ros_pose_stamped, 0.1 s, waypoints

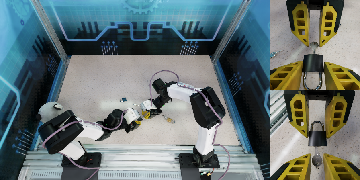R 233 -30 73, -35 65 -68, 87 50 3, 16. L 209 15 68, 43 -76 -49, -87 -50 0, 32. Camera -166 19 938, 55 1 -83, 1 -100 -1
right_pose: {position: {x: 0.2331, y: -0.0304, z: 0.0730}, orientation: {x: -0.453, y: -0.796, z: -0.214, w: 0.341}}
right_gripper: {position: 0.0158}
left_pose: {position: {x: 0.2090, y: 0.0146, z: 0.0681}, orientation: {x: 0.746, y: -0.432, z: 0.438, w: 0.255}}
left_gripper: {position: 0.0315}

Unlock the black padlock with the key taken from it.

right_pose: {position: {x: 0.2201, y: -0.0107, z: 0.0867}, orientation: {x: -0.450, y: -0.769, z: -0.191, w: 0.411}}
right_gripper: {position: 0.0093}
left_pose: {position: {x: 0.2161, y: -0.0010, z: 0.0971}, orientation: {x: 0.701, y: -0.447, z: 0.506, w: 0.229}}
left_gripper: {position: 0.0254}
